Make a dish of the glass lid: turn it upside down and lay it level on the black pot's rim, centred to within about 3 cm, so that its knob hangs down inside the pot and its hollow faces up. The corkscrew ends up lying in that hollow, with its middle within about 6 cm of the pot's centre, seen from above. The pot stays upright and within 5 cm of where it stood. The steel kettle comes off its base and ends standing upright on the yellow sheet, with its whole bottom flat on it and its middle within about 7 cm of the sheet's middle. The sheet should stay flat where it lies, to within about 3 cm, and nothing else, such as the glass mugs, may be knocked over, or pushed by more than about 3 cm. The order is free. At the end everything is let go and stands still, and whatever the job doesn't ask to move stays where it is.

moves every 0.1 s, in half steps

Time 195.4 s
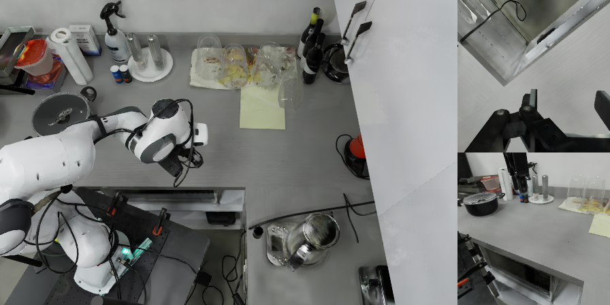C564 R472770376509600502425506566063e385656301

R612480470496492499500
R612482470496490499500
R612482469496490499500
R614482469494492498500
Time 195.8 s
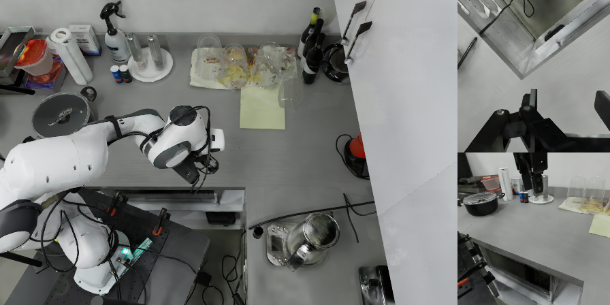C564 R485767370510599503425506565063e390656304

R615482467494492498500
R615482467494492498500
R615482467494492498500
R615484465494492498500
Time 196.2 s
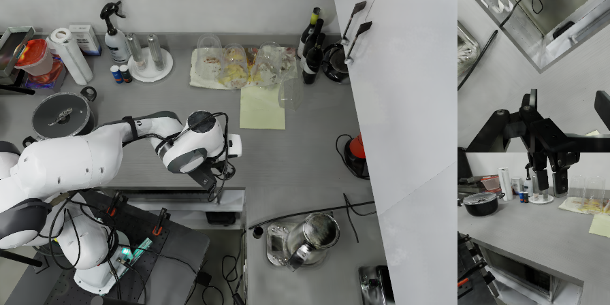C564 R498765364511599503424507565062e395655306

R618484464494492500500
R618484464494492500500
R618486464496492501500
R618486464496492499500
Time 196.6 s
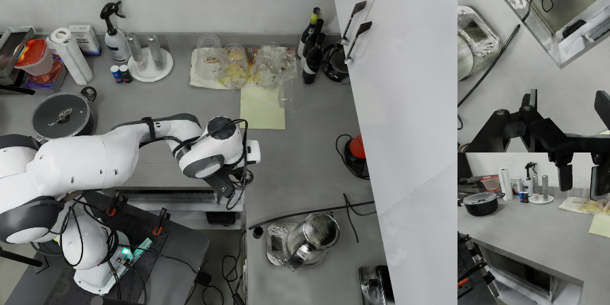C564 R511762357512599502424508564062e402656309

R615488465498492499500
R612490462498494499500
R612492458497494501500
R610494455497492501500
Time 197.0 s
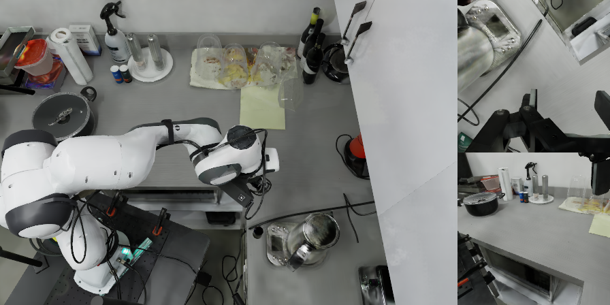C564 R522761351513599502424509564062e408656312

R609496453498492499500
R609500448498492499500
R605502447496492499500
R600506441496492499500
